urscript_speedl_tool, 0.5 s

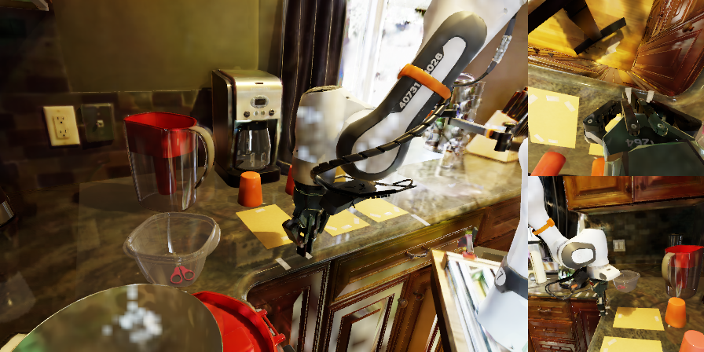R 105 396 560, -1 100 0, -75 -1 -66, 13. Camera 416, 1 37 93, 100 -4 0

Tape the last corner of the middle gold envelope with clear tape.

speedl(in_tool([-0.154, -0.162, -0.018, 0.00, 0.00, 0.90]), a=5)
rq_move(255)
